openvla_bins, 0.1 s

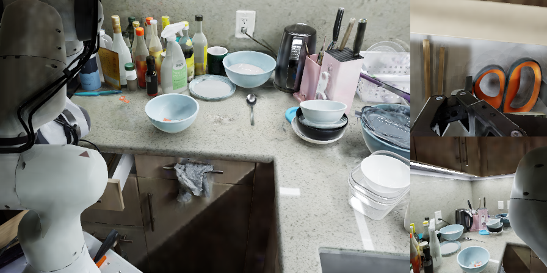R -445 144 1265, 0 81 59, -100 0 1, 72. Camera 766, 0 -80 -60

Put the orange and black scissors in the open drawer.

128 128 128 128 128 128 98
